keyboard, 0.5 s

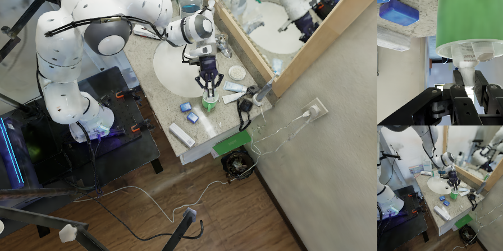R 101 839 414, 11 49 -86, 99 1 13, 17. Camera 957, 0 95 30, 100 0 0

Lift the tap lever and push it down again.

> a1 r7 w4 z17
